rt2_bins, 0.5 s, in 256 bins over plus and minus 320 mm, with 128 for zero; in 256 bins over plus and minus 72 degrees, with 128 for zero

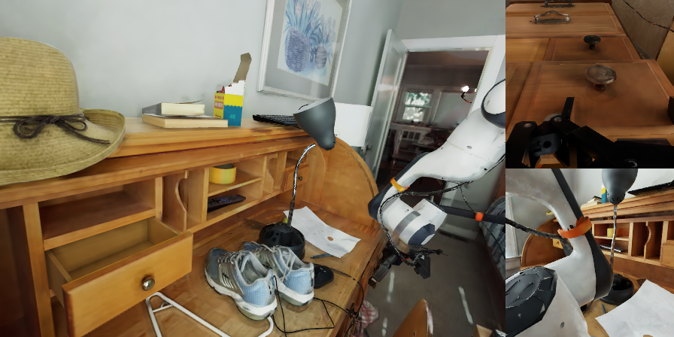R 348 -438 94, 32 1 -95, 7 100 4, 89. Camera 354 465 669, 50 -82 -27, -83 -54 11

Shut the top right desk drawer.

0 129 128 128 128 128 128 0
